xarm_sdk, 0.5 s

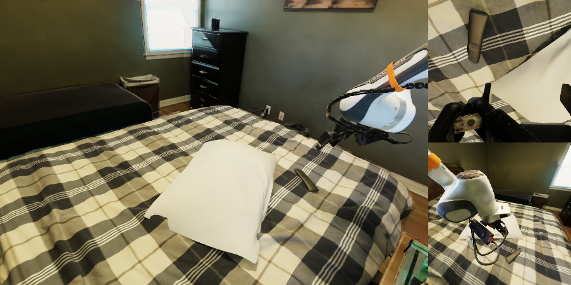R 447 -264 334, 36 -9 -93, 26 96 1, 80. Camera 195 559 758, 64 -57 -51, -64 -77 6
arm.set_servo_cartesian([447.3, -263.8, 333.6, 179.4, 22.1, 164.6])
arm.set_gripper_position(770)

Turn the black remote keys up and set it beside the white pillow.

arm.set_servo_cartesian([452.3, -308.9, 257.7, 180.9, 26.6, 159.5])
arm.set_gripper_position(774)
